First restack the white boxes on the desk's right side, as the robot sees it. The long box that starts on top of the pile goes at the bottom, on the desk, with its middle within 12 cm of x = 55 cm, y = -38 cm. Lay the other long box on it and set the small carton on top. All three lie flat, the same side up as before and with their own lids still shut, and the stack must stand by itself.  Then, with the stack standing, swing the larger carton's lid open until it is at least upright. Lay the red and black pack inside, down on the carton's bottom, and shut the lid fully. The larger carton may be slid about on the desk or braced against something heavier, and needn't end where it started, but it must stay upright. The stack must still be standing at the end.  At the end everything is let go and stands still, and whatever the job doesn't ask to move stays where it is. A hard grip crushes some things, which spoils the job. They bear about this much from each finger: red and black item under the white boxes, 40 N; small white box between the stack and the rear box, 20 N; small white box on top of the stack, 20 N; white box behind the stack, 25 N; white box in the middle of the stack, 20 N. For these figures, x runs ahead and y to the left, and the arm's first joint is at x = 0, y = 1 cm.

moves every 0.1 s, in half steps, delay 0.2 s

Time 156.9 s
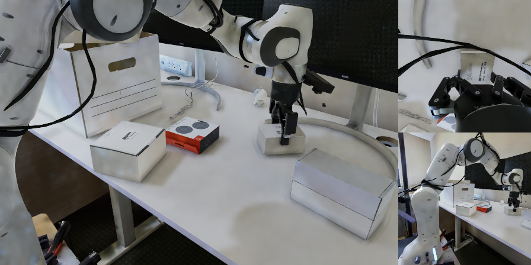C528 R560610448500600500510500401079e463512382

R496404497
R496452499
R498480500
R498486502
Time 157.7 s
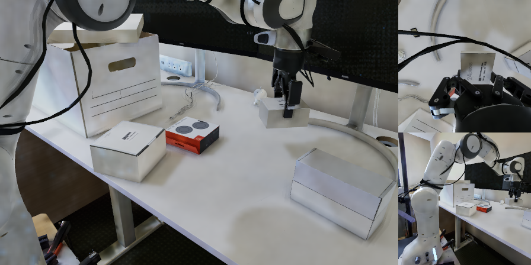C528 R559591447500600499510499400079e460508381

hold
R497502504
hold
hold
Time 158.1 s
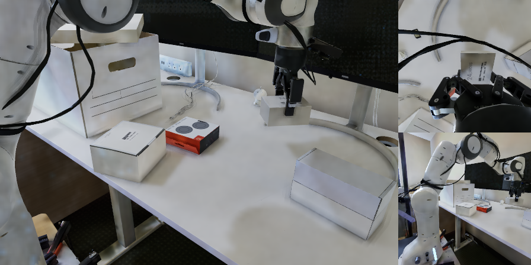C528 R560590447500600499510499400079e461509381

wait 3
R504484472500510498500
R510470447500522498500
R516458428500530498500
R516456409500538500500
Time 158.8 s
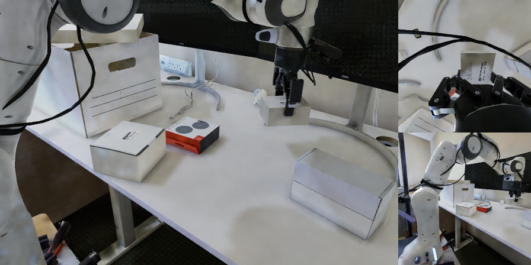C528 R560590447499600499509499400079e461509381

R511458403500540500500
R507468406500540500500
R505480404500540500500
R504490401498542500500
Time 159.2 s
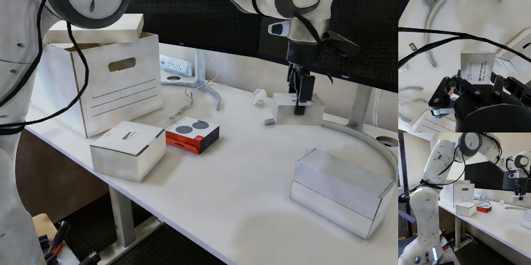C528 R565584435500600500493500400079e460507377

R502496401498542500500
R502498401498542500500
R502498399500542500500
R504498401500540500500
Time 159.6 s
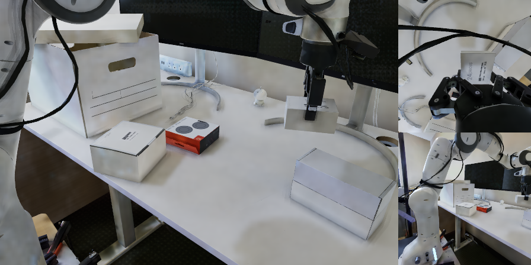C528 R568582422500600500475500403079e459505373

R504498399500542498500
R506498400500542498500
R505498404500542498500
R507500408500540498500
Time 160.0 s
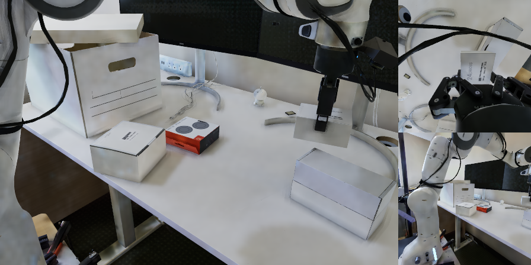C528 R571581408499600500458499409079e458503370

R505500416500538498500
R503500428500534498500
R500500439500528498500
R497500453500524498500
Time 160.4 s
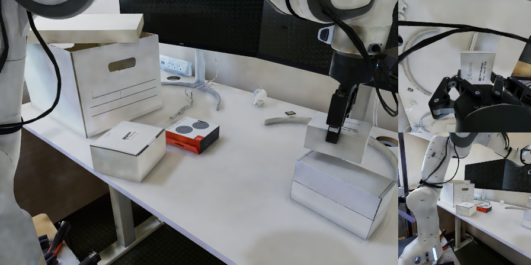C528 R574581394499600500443499418079e458503367

R493508465500520498500
R492514472500516498500
R491518478500512498500
R493520481501512496500
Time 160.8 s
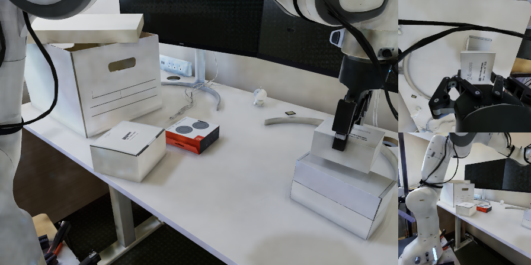C528 R575581388498600500436499423079e458503365

R497520481501512496500
R499520482501512494500
R499520482501510494500
R498514486501510494500
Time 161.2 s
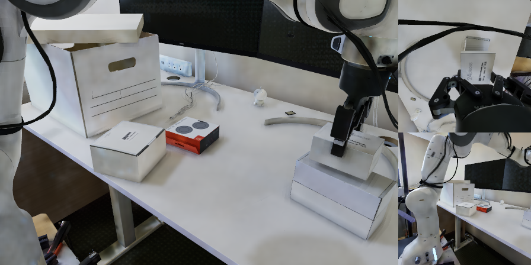C528 R575584387497600500434498425079e459503365

R498510488501508496500
R498504489499508496500
R498504489499508496500
R498504489499508496500
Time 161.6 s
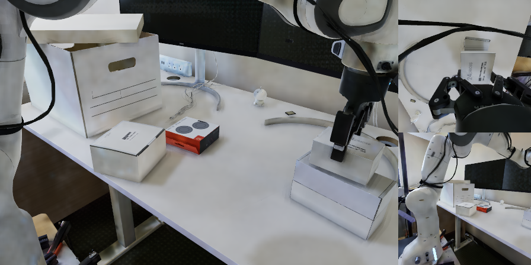C528 R575586386498600500434498425079e459503365

R498504489499506496500
R497502491499506496500
R495500493
R495498495
R496496497
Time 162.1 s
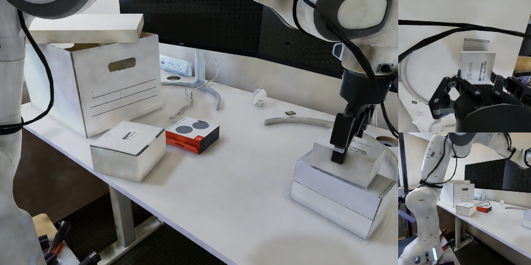C528 R575586385499600500431499427079e458503365

hold
hold
hold
hold
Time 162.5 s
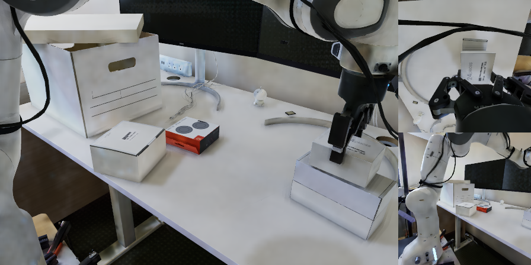C528 R574586385500600500431500428079e457502364

hold
hold
hold
hold
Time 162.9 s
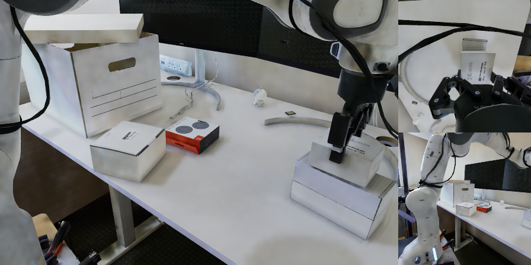C528 R574586384500600500431499428079e457502364

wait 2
R502508502
R502512502
R502518502
R502522500
R502518500
R502512500
R502510500502500500510
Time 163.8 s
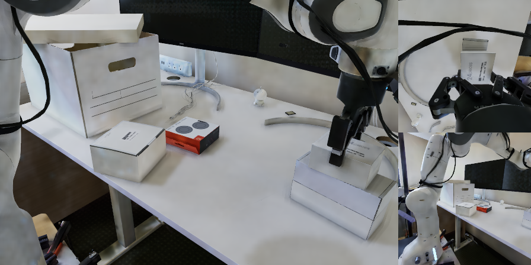C528 R574587384500600499431499428079e457502365

R502510500502500500510
R502508500502500500508
R500504502
hold
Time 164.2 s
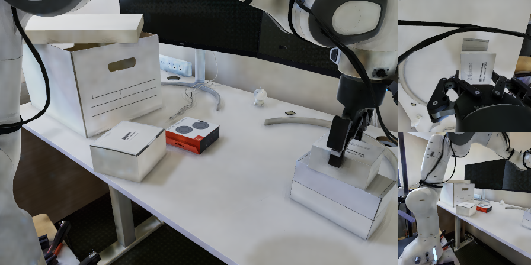C528 R574588384500600499431499428088e457502365

R500496502
R500496502
R500496502
R500496502
R500496502
R500446500
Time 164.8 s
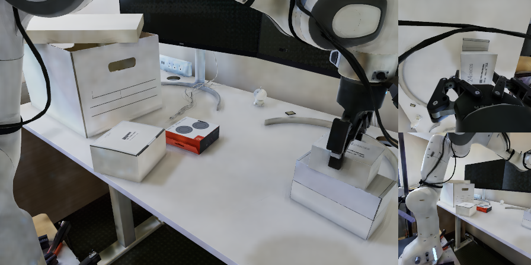C528 R575589384500600499431499428088e457502365

R500398500
R475398518500498500500
R449420539500496502500
R431456554497496504500
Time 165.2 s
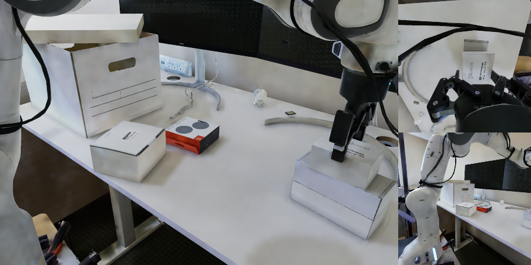C528 R575583385501600500431501428088e456502364

R419484564497496506500
R410502567495496505500
R405506562495496505500
R423504540493498503500
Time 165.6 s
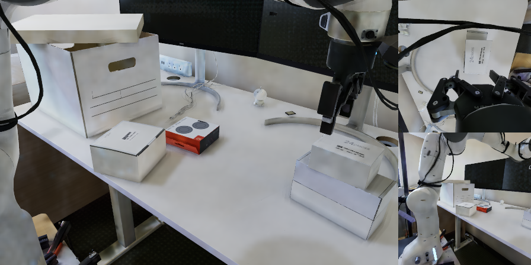C528 R569574393502600502433503426088e451499364

R425506539494498501500
R425510539494498499500
R419514548494498499500
R433512538494498497500
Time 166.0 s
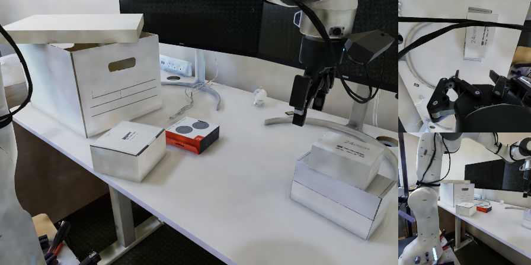C528 R558575402499600502434501425088e445496364

R433516540494498497494
R433520540494498497494
R426526547494498497500
R439522537492498497500
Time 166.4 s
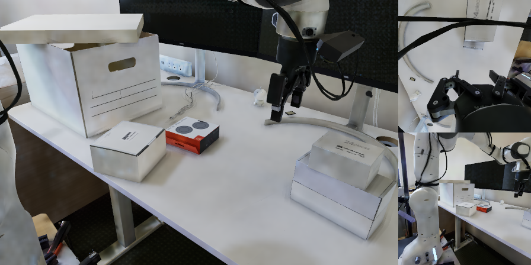C528 R549577410498600503435501424084e440494364

R437522539493498495500
R435522540495498495500
R428526547495498495500
R439520537495498495500
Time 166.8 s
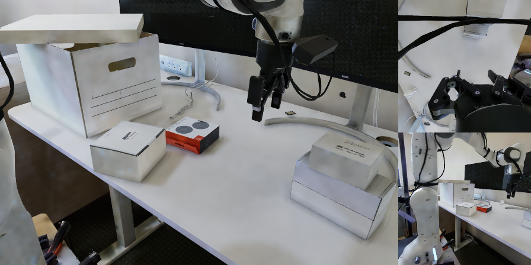C528 R540580418498600502437500423082e435493364

R437520539495498495493
R437522541495498495493
R430524546495496495494
R441520537495498495500
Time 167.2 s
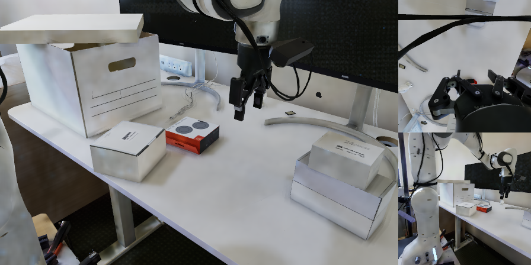C528 R532584426498600502438500422078e432492364

R439522539495498495500
R439522541495498495500
R432526546495496495500
R443520538497496495500
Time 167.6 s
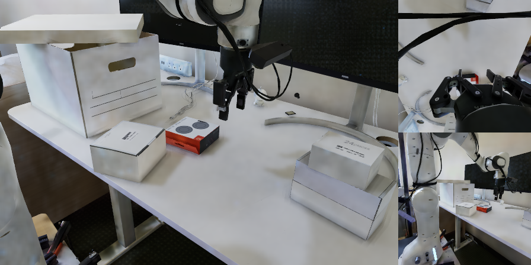C528 R523587434498600502439500421075e429492364

R441520539497498495492
R439522541497498495492
R431524550497498495494
R443520540
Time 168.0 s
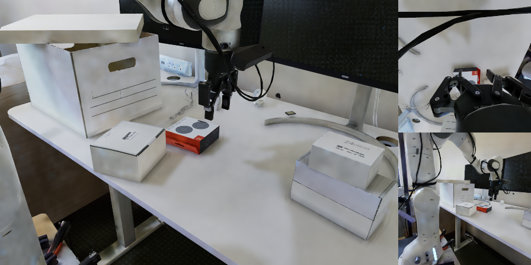C528 R514590441498600501441500419070e427492365

R440520543496498497500
R440522543496498497500
R435526552497496495500
R446522544
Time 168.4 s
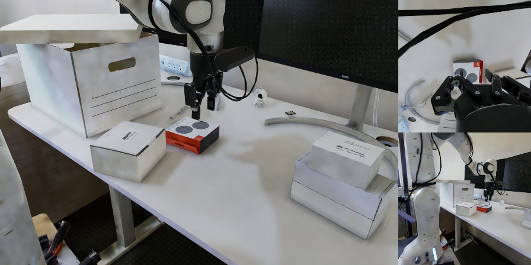C528 R505594449498600501442500419067e426492366

R444526546499498496492
R443528550498498498492
R441532553496496497493
R450528547
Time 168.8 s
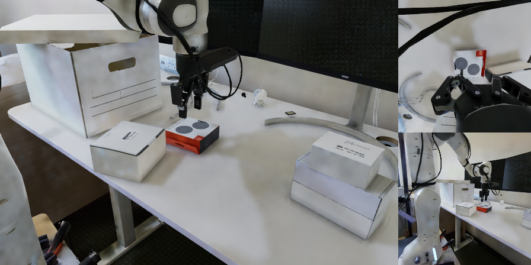C528 R496596456499600501443500418062e425492367

R455526543
R463524539
R468520533
R473518530
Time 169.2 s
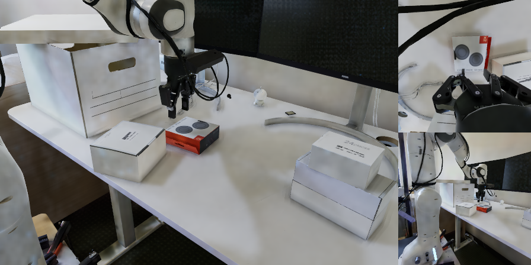C528 R488599463498600501445500417059e425492369

R479516527497498495500
R484514524497498495500
R489512520
R489510518
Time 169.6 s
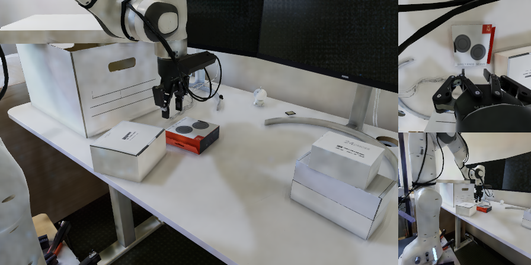C528 R483601467498600501445500417059e426492370

R491510521
R489510520497498495500
R493508519497498495500
R497506516
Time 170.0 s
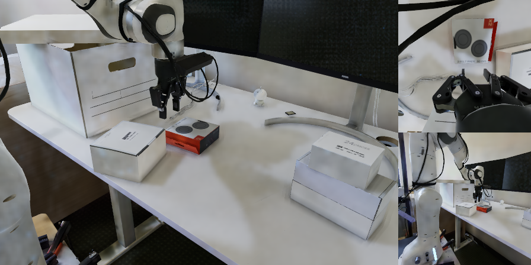C528 R481602468498600501445500417059e426493371

R500504512
R502504511
R502502511
R502502511
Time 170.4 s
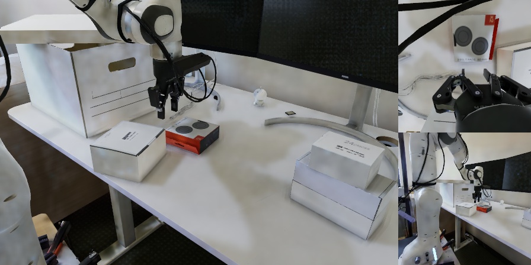C528 R480603469498600501445500416059e426493372

R501502508
R501502504
hold
hold
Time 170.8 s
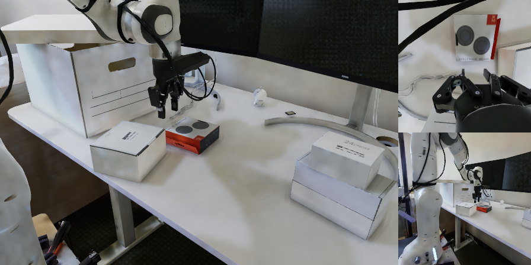C528 R480603471500600500446500416059e427493373

hold
R501498496
R499498496
R499498496
R499498496
R499498496
R499498496
R501526494
R503554492
R507574491
R509586491
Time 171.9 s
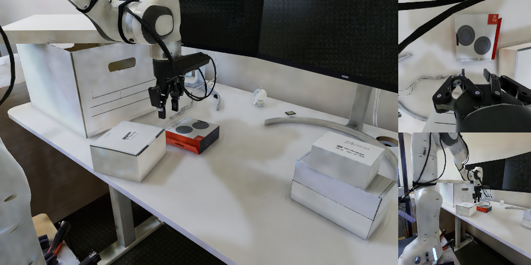C528 R480604471500600500446500416059e428493373

R523566485
R534542479
R549520471
R558508465
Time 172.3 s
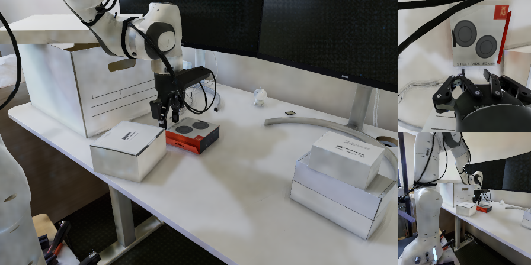C528 R481614469499600498446498416059e431495376

R565504460
R570504454504494499500
R568504454504494499500
R561504459504494499500
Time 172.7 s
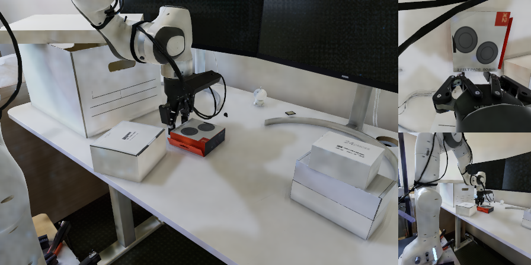C528 R489615465499600498443498418059e433495376

R550504465504494501500
R532504479504494501500
R525504484504494501500
R522504487504494501500
